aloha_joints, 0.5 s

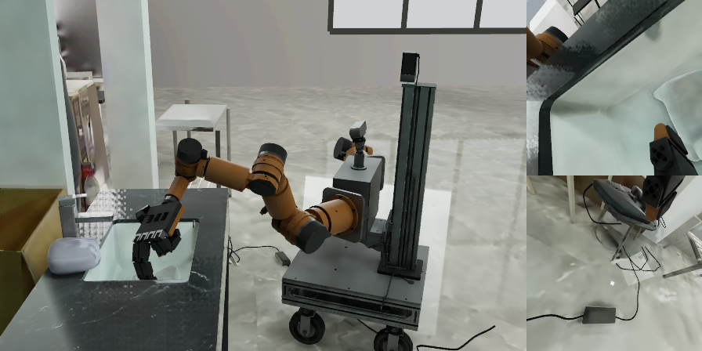R joints 114 -95 58 34 -83 -106 -27, 661 -518 -498, 72 15 -68, -15 99 5, 150, tips -94 -46 167, -184 -207 115, -161 -231 111, -38 -91 42, -19 -109 35. L joints -108 51 -59 67 -80 -88 132, 486 937 -59, -13 -30 -94, -59 79 -17, 117, tips -94 59 160, -152 181 143, -129 203 139, -37 91 42, -18 109 35. Torso joints 42. Base. Camera -332 2229 774, 32 -88 -34, -94 -34 0
[-1.880, 0.897, -1.036, 1.164, -1.404, -1.536, 2.307, 0.77, -0.094, 0.059, 0.160, -0.152, 0.181, 0.143, -0.129, 0.203, 0.139, -0.037, 0.091, 0.042, -0.018, 0.109, 0.035, 1.981, -1.656, 1.004, 0.595, -1.442, -1.845, -0.477, 1.00, -0.094, -0.046, 0.167, -0.184, -0.207, 0.115, -0.161, -0.231, 0.111, -0.038, -0.091, 0.042, -0.019, -0.109, 0.035, 0.042, 0.000, 0.000, 0.000]

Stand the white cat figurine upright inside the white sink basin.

[-1.801, 0.983, -1.175, 0.802, -1.438, -1.620, 2.667, 0.77, -0.094, 0.059, 0.160, -0.152, 0.181, 0.143, -0.129, 0.203, 0.139, -0.037, 0.091, 0.042, -0.019, 0.109, 0.035, 1.981, -1.656, 1.004, 0.595, -1.442, -1.845, -0.477, 1.00, -0.094, -0.046, 0.167, -0.184, -0.206, 0.116, -0.160, -0.231, 0.112, -0.038, -0.091, 0.042, -0.019, -0.109, 0.035, 0.042, 0.000, 0.000, 0.000]
